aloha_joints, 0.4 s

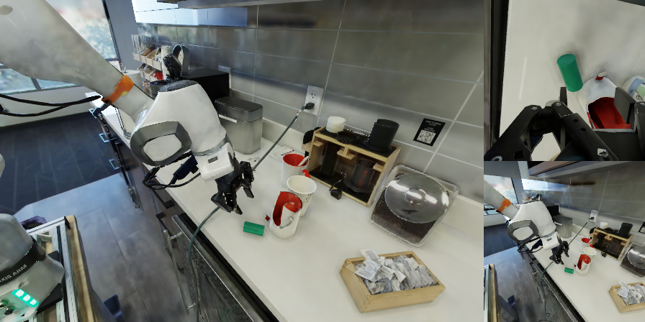R joints -16 0 -10 -141 -4 164 51, 518 -248 112, 33 -18 -93, 92 29 27, 55. Camera 246 -573 521, 53 65 -54, 78 -62 1
[-0.280, -0.002, -0.169, -2.456, -0.069, 2.863, 0.897, 0.63]

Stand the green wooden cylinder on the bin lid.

[-0.273, 0.088, -0.164, -2.341, -0.278, 2.707, 0.794, 0.64]
